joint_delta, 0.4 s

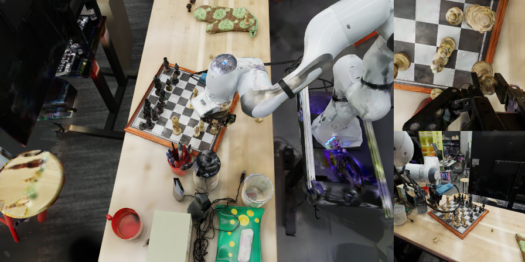R joints 19 -5 -4 -131 0 129 -65, 494 133 119, 3 2 -100, -98 17 -3, 25. Camera 512 661 1101, 4 -45 -89, -100 -7 -1

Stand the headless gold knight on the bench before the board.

R499511502520492472509475
